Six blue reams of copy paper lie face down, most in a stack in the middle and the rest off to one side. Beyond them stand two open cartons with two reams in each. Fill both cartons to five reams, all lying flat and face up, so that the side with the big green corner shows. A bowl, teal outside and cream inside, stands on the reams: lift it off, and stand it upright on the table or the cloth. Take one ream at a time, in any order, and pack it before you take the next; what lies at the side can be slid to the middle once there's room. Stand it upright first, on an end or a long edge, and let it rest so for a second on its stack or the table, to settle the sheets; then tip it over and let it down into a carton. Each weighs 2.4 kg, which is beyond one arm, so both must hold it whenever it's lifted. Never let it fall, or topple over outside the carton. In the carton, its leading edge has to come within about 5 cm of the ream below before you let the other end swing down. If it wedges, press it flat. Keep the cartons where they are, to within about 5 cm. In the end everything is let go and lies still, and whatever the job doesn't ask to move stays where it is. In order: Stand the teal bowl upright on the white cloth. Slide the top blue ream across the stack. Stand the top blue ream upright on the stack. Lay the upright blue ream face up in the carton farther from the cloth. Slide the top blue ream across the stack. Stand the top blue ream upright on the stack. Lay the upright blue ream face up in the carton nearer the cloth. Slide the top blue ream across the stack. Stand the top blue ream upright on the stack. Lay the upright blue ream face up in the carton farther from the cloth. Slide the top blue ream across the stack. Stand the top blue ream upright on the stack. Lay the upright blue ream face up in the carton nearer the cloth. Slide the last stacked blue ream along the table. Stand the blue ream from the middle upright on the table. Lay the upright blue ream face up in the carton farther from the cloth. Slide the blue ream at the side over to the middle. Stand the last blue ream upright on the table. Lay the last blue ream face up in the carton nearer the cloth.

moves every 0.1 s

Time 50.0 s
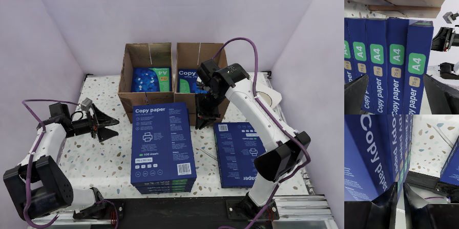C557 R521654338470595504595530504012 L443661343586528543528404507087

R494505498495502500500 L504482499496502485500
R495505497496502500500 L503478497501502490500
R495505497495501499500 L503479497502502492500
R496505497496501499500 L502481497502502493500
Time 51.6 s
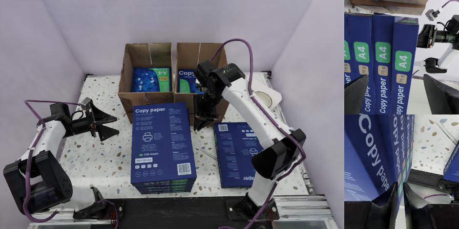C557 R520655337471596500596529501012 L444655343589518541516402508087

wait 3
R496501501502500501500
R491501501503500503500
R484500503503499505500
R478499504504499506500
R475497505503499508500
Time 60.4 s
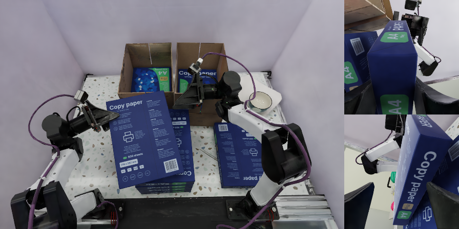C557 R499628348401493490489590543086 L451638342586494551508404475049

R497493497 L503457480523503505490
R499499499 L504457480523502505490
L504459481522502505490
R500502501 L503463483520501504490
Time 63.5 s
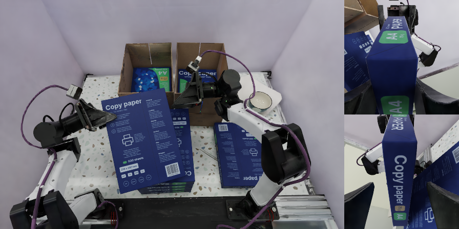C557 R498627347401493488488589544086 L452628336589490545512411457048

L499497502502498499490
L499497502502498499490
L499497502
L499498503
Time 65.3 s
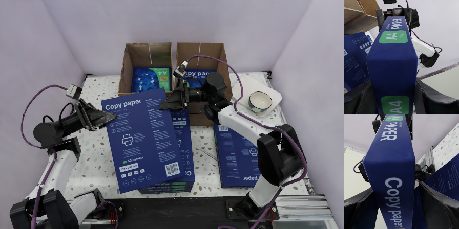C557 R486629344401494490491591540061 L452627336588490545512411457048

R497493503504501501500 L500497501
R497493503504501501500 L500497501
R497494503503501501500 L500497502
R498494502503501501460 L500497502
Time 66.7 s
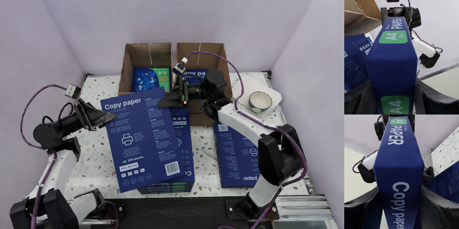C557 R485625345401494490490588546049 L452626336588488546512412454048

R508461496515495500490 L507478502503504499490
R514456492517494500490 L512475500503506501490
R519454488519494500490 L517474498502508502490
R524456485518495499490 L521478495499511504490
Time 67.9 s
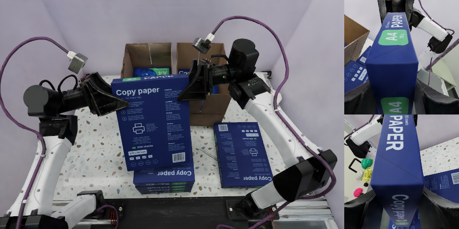C557 R502604338401500483486553584048 L468602334597491523515449415048

R522464478518505503490 L519502470494523511490
R520461480520505504490 L516500472497523510490
R518457481522506505490 L514498473498522509490
R515452482524506505490 L512496474501521507490
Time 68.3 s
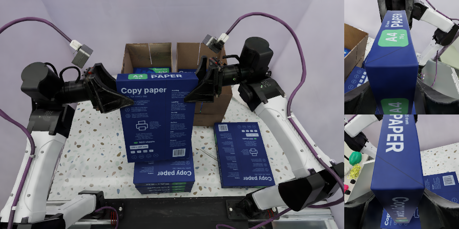C557 R506600335401500486487537592048 L472596333599497516514465407048

R514447480527506505490 L510493473503520505490
R512443479528505506490 L507490472505519504490
R511440477529506506490 L506488471506519503490
R510441477529506506490 L505489472505520504490
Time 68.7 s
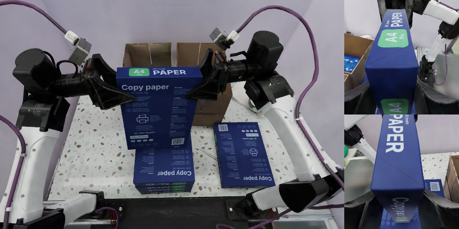C557 R507594335401499487487517598048 L474590332599499514514484402048

R509443476529506506490 L505490471505520504490
R509447477530506507490 L505493472506520504490
R509450478532506507490 L505496473508520504490
R508459480524505505490 L504503476503517503490
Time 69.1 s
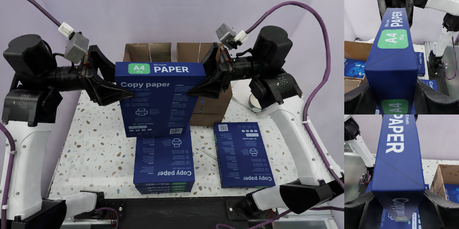C557 R508590335401499489489500599048 L474585332599504512512502401048

R507466482517504504490 L503507479498515502490
R507471483511503503490 L502509480494513501490
R506473484507502503490 L502507482492512500490
R506470484508502504490 L502503482493513499490
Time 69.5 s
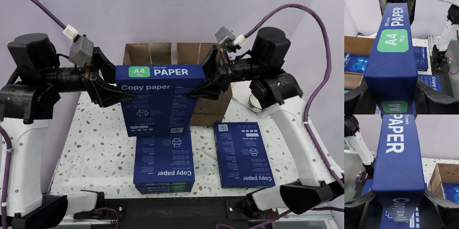C557 R508592335401501489489499599048 L474587332599509514514503401049

R506471486507502504490 L503501483495514497490
R506473487506502503490 L503500484495513497490
R506474487506502503490 L503500484496514496490
R506476488504502503490 L503500486496513496490
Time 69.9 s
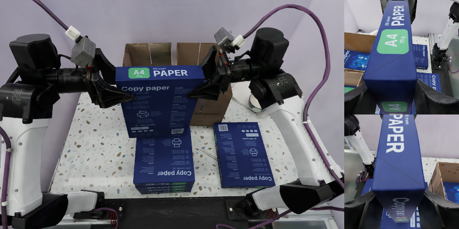C557 R508593335401501489489500599048 L474589332598511516515502401049

R506477488503502503490 L503499486496512496490
R506477489503502503490 L503498487497512496490
R506478489502502503490 L503498488497512496490
R506478489503502503490 L503497487497512496490
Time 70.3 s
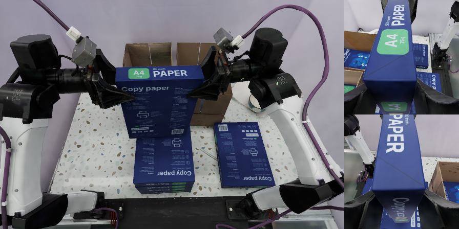C557 R508593335401501489489501599048 L474589332598512516516501401049

R506477489503502503490 L504497487497513496490
R506476488503502503490 L504496487497513495490
R507476488503502503490 L504495487498513495490
R507476488503502503490 L504495486498513495490
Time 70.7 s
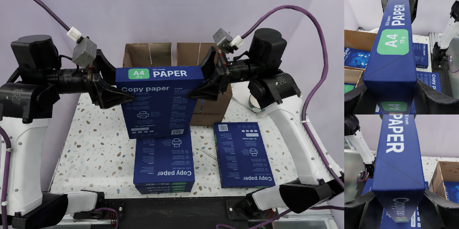C557 R508594335401501489489501599048 L474590332598512517517501401049

R506476487503502503490 L504495487498513495490
R506476487503501503490 L504495486498513495490
R505477487503501503490 L504495486498513495490
R504478487504500503490 L503495484498512496490
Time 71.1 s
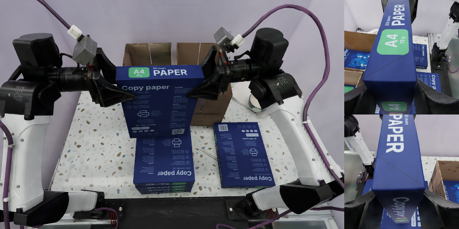C557 R508593335400501492492502600048 L474589333598511515515500401049

R504480487504499503490 L503496484499510496490
R503483488504498502490 L503498484498510497490
R502488490503497501490 L502501485497508497490
R502492492503496501490 L502503486496508498490
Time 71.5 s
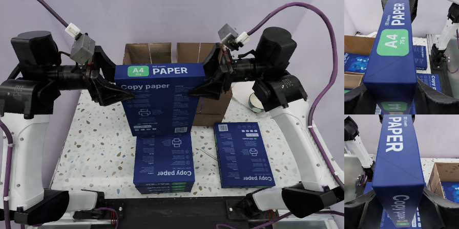C557 R508590334400500495495501600049 L474588333599510512512502401049

R501493493503496501490 L502503487496507498490
R501493493503496501490 L502502487496507498490
R501494494503496501490 L502502487496507498490
R501495494504496500490 L501501487497506498490
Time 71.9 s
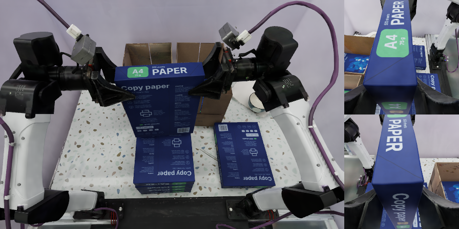C557 R509589334400499495495502600049 L475589333599510511511501401049

R500496494504496500490 L501499488497505498490
R500498495504497500490 L501498489497504499490
R499502498503497500490 L501498492497503499490
R499505500503498500490 L501499494497502500490
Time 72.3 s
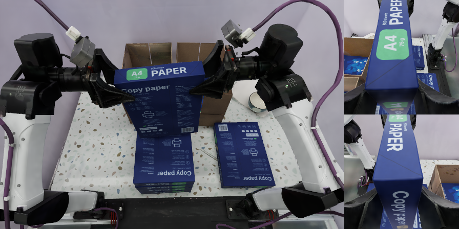C557 R509587333400499494494501600049 L475589331599509508508502400048

R499505500503498500490 L500499494497502500490
R499505500503498500490 L500499494497502500490
R499505500503498500490 L500499494497502500490
R499505500503498500490 L500499495497502499490
R499505500502498500490 L501498495497502499490
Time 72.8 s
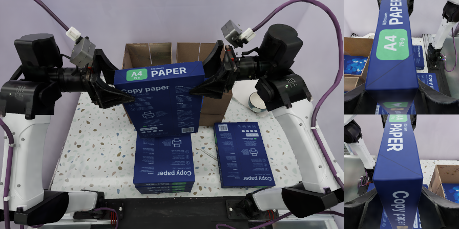C557 R509587333400499493493501600049 L475589331599509508508502400048

R499505501503498500490 L501498495497502499490
R499505501 L501498495497502499490
R499505501 L501498495497502499490
R499505501 L500498495497501499490
R499506501 L500499496497501499490
R499506502 L500499496
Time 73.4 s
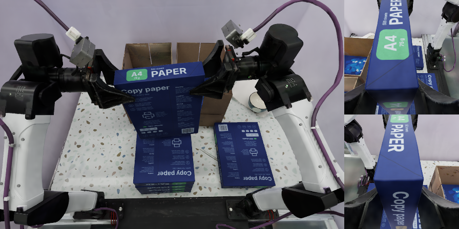C557 R509587332400499492492500600048 L475589331599509508508501400048

R499506502 L501499497
R499505502 L500498497
R499504502 L500497497
R499503502 L500497497
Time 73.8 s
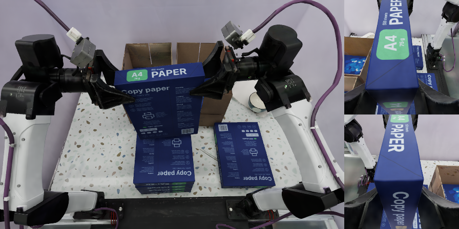C557 R509587332400499492492500600048 L475589331599509508508501400048

R499503502 L500497497
R499503502 L500497497
R499503502 L500498497
R499503502 L500498497
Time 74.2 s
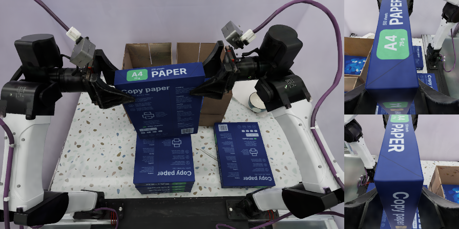C557 R509587332400499492492499600048 L475589331599509508508501400048

R499503501 L500498497
R499518503498500499490 L500511499499500501490
R499533504496500498490 L500523500499499501490
R499537505496500498490 L500526501
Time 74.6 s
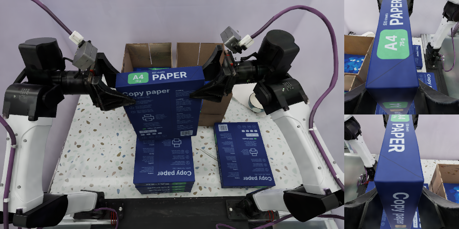C557 R509592332400499492492501600048 L475593331599509508508498400048

R498532505496500498490 L500523501
R499522505 L500514501504498501490
R499522505497500499490 L500514502502498501490
R499531507491500498490 L500522503497498502490
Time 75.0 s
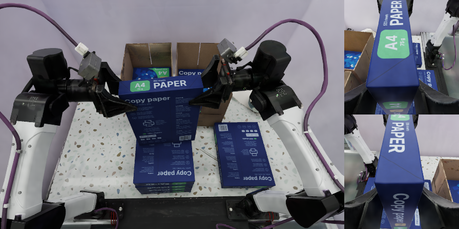C557 R509597331400499491491500600049 L475598329599509508508498400049

R498538510485500496490 L500529507490497504490
R498544513478500494490 L499535510484496505490
R498548516474500493490 L499540512480496506490
R498553517471500492490 L499544513477496507490
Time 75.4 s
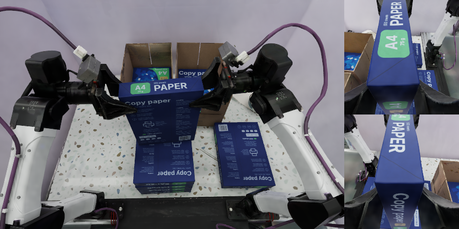C557 R509597330401499490490497599049 L475598328599508508508500400049

R498552517471500492539 L499543513477496507539
R498552517472500492539 L499542513478496507539
R497550517471500492537 L499541513478495507537
R497546524467506491500 L498541525483490510500
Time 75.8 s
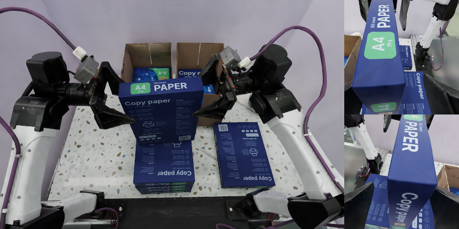C557 R510598327402499481482490598086 L475597324600505500500493400086

R496540527466509491500 L498536530487488510500
R496533529468510492500 L499530530490488510500
R496522528471511493500 L499520529494488509500
R496511527476512495500 L499510528499489507500
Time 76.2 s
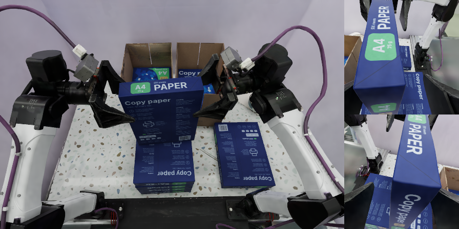C557 R510597327402499480480486597086 L475595324600505499500493400087

R496503526479512496500 L499503526505489506500
R496501525480513497500 L499500525507490505500
R496511526475512496500 L500508528505489506500
R495520528471512495500 L500516532501488506500
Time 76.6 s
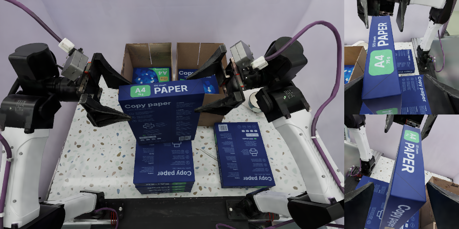C557 R511589325402497480481471594086 L475588321600503497497504400087

R495528531467512494500 L501525536497487507500
R494531532464512493500 L500529539495485507500
R494532533464512493500 L501530539494485508500
R494532533464512493500 L500530539494485508500
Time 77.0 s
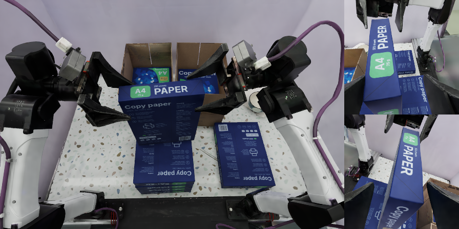C557 R511588325402497480482470594086 L475587321600503496496506400087

R494534532463512493500 L501530539494485508500
R495532529465511493500 L499529537494485508500
R497526520471510494500 L499524528494485507500
R500518510477508495500 L497518520497486506500
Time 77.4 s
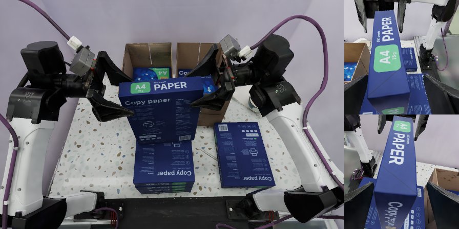C557 R509593333401498486487489599086 L475592327600505499499501400087

R501511503484506497500 L497513516499488506500
R501508499489503497500 L497511514499489505500
R501505497492501498500 L498508511499491504500
R502504495495500499500 L499504510500493503500
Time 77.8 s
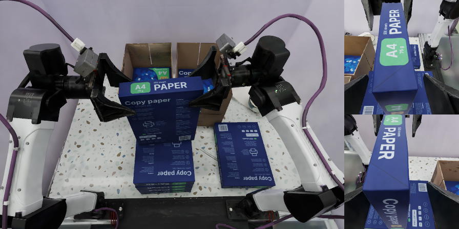C557 R509596334400500491491501600086 L475594329600508505506499400087

R501501495 L499502507501495502500
R501499496 L499501504500497501500
R501500497
R500501498
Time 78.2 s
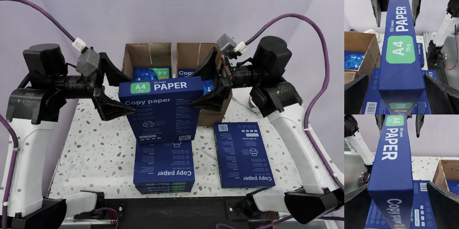C557 R509595333400500491491502600086 L474595331599510510510500400087

R500502500
R500503500
R500503500
R500502500
hold
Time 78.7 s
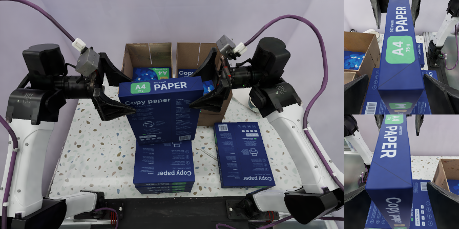C557 R509596333400500491491503600086 L474595331599510510510500400087

hold
hold
hold
hold
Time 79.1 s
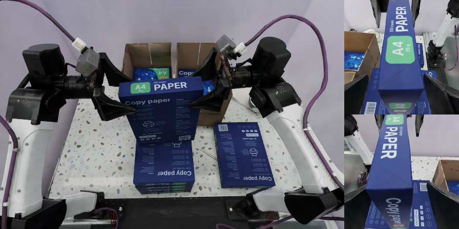C557 R509596333400499491491502600086 L474595331599510510510500400087

hold
R497503498500500497500 L504503498500501503500
R494506495499501494500 L507507497499500506500
R490508493500501491500 L511511496499501509500
R488509493502501489500 L512513497500500512500
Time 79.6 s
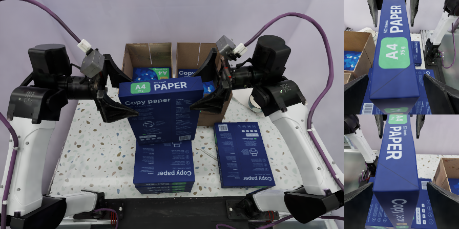C557 R509595331400503491491501600086 L477596329599513506507499400087

R488513496501501491460 L507512500501499511460
R493516501499501492460 L502510502501497508460
R496514503498502495460 L498508503501497506460
R497509501498500496460 L498505502500497504460
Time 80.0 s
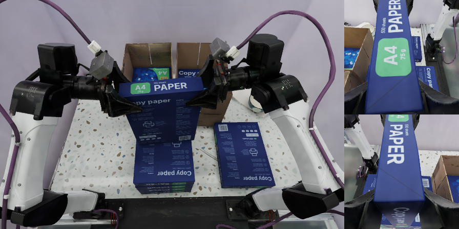C557 R507597330401508492492499600048 L479598329598518506506500400049

R497509501498500497460 L498504502500497504460
R497509501498500497460 L498504502500497504460
R497508501497500497460 L498504502499497504460
R497499501499499498490 L498495501500497503490
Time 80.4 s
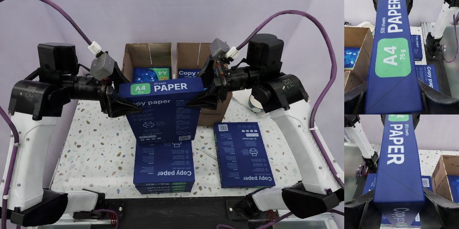C557 R507597330401509492492499600048 L479598328598520506506502400049

R497490500501499498490 L498486500502496502490
R497482497503498499490 L498478496504496501490
R498474491506498500490 L499470490507497500490
R499467486510498502490 L500463484511498498490
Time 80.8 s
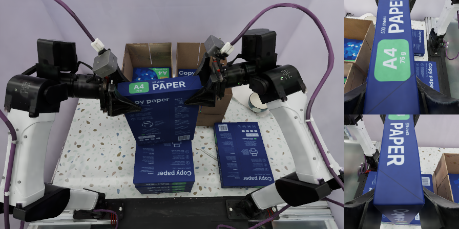C557 R506597331401513489489501599048 L477598329596527511511500401048

R500460481513498503490 L501456480514499496490
R502460482513498504490 L502456482515500494490
R503460486514500505490 L503456486516502491490
R504461490515501507490 L504456491518503489490
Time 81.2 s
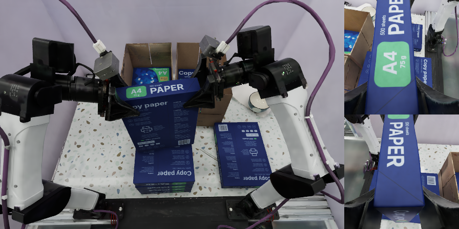C557 R505596328402517486487504599048 L477597325593533513515497401048

R505462492517501508490 L505456495519503489490
R505461494517501509490 L505455495520503488490
R505460493518501509490 L505454495521503488490
R505459493518501509490 L505453495521503488490
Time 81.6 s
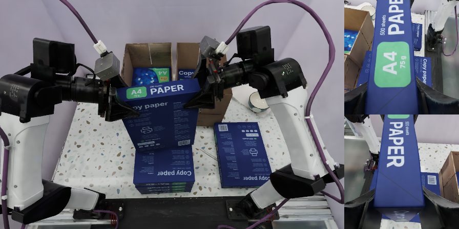C557 R505596328402517486486504599048 L477597325593534513515496401048

R505459493518501509490 L505453495521503488490
R505458493518501509490 L505453494521503488490
R505457493518501509490 L505452494521503488490
R505457492518501509490 L504452494521503487490
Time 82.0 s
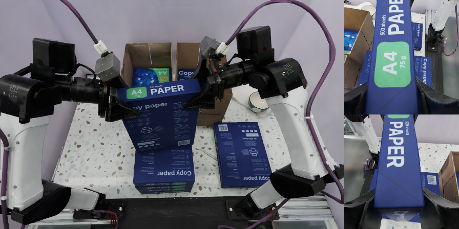C557 R505596327402517486486503599048 L477597324593535513515497401048

R504457493518501509490 L504452495521503487490
R504459494517501509490 L504455496520504488490
R504459494517501509490 L505454495521504488490
R504459494517501509490 L505454495521504488490
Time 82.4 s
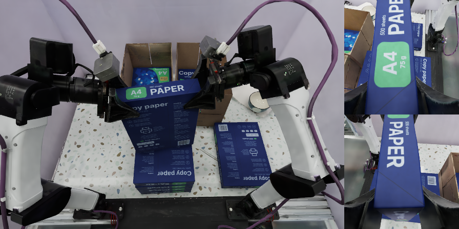C557 R505595326402517486486502599048 L477596323593534514515498401048

R504461495517501509490 L506456497520504487490
R504465496516501508490 L506459499519504488490
R503469498515500508490 L506463500518505489490
R502472499515500507490 L505466501518504490490
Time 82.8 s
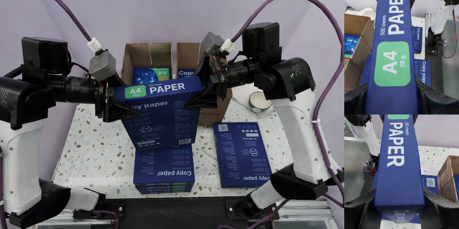C557 R505591325402516487487500599048 L477592322594531514515500401048

R502476501514500507490 L505470503517504491490
R501481503513499506490 L504475505516503492490
R500486505512499505490 L503480507515502494490
R499491507510499504490 L503485508512502496490
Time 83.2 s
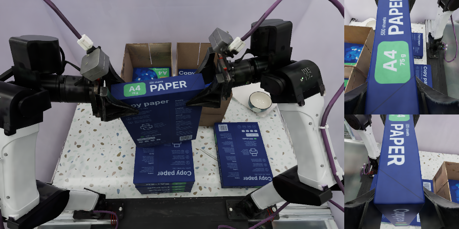C557 R506586323402513488487494599048 L478588321596525514513506401048

R498496509507499503490 L502489509510501497490
R498498509506500502490 L502492509508501498490
R498500508505500501490 L502493508507501498490
R498502507504500501490 L502495507506501499490
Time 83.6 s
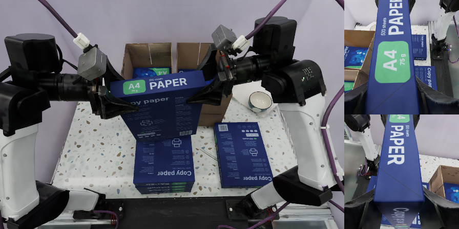C557 R506585324401511488487490599048 L478586322596523515513511401048

R498504505 L502497505504501499490
R498505505 L502498504
R498505504 L503498503
R499504502 L503498502
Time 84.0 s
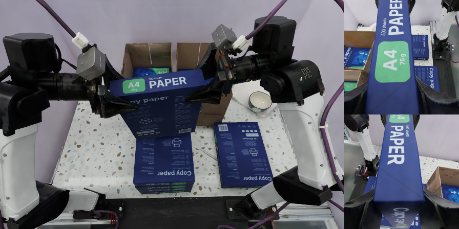C557 R506585325401510488487488598048 L478586323596523516513513402048

R499505502 L503498502
R499504502 L503498502
R499504502 L503498502
R499504501 L502498502
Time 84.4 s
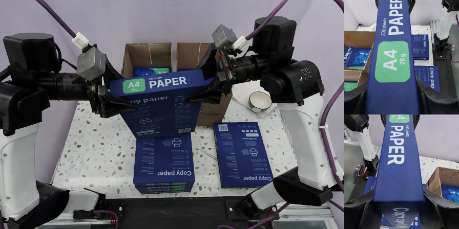C557 R506585325401510488487487598048 L478586323596523516513513402048

R499504501 L502498503
R499504501 L502498503
R499504501 L502498502
R499503501 L502498502
R499503500 L501498501
R499503500 L501498502
R499503500 L501498502
R499503500 L501497501
R499503500 L501497501
R499502500 L501497501
R499502500 L501497502
L501497501
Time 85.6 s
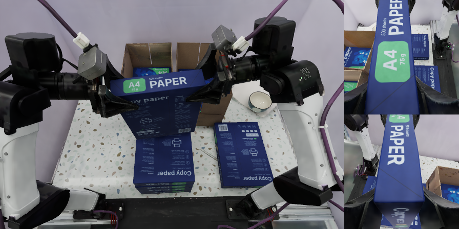C557 R506585325401510489487488598048 L478586323596523516513513402048

L501497501
L501497501
L501497501
R500493498507498501490 L501490498509499499490
R499486495515497502490 L502483495517499500490
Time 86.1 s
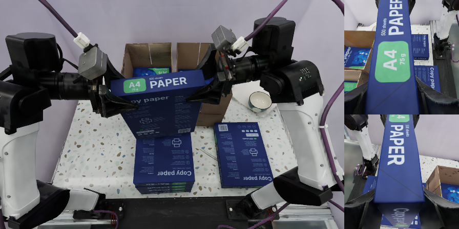C557 R506585325401511489488487598048 L478586323596524515513513402048

R499483495522497503490 L502480494525500500490
R498479496529495506490 L500477494532499501490
R495478497533494507490 L498477495537499501490
R495477496536493508490 L498476494540501501490
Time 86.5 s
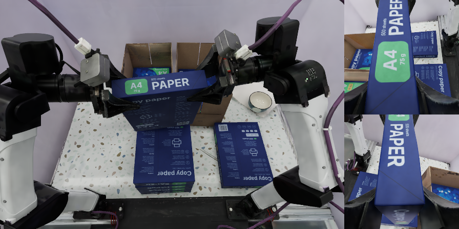C557 R507585326401512491488473595048 L479585323595524520513527405048

R495475494538493509490 L498476494542502501490
R495475494540493510490 L499476494544503501490
R495474495541493510490 L499477495546504501490
R494473495543492511490 L499476495548504502490
